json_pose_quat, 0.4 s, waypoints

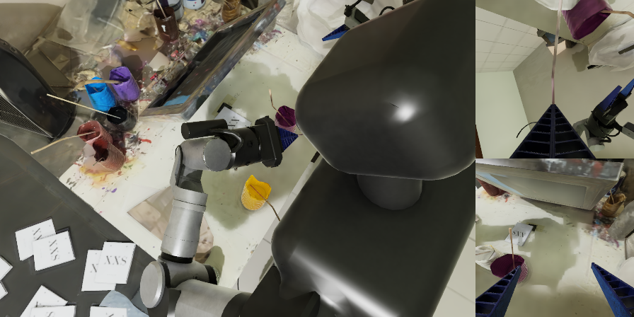R 244 -421 240, 77 30 -57, 37 -93 -1, 103. L 177 -166 215, -41 -75 -52, 72 -61 32, 2. Camera 101 195 958, 20 -29 -94, -82 -58 0
{"right": {"position": [0.244, -0.421, 0.240], "rotation": [0.089, -0.870, -0.164, -0.456], "gripper": 0.103}, "left": {"position": [0.177, -0.166, 0.215], "rotation": [0.325, 0.820, 0.296, -0.367], "gripper": 0.002}}

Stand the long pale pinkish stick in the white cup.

{"left": {"position": [0.184, -0.165, 0.187], "rotation": [0.322, 0.818, 0.300, -0.371], "gripper": 0.000}}
